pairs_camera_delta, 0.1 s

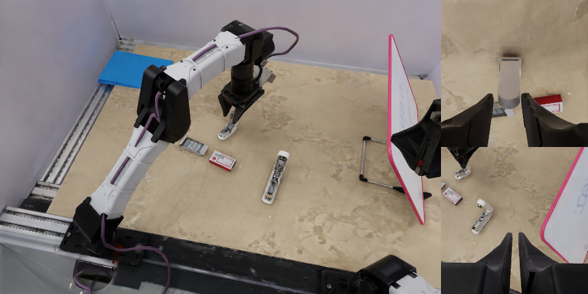R 279 -18 432, -15 -51 85, 99 -14 9, 7. L 35 -93 826, 3 51 86, 73 57 -37, 32. Camera 711, 0 -54 -84

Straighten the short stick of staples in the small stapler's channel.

R: position x=+0 y=+0 z=+0 grip=-1 | L: position x=+2 y=-14 z=-14 rotation rx=+2.3 ry=+1.6 rz=-1.0 grip=+13
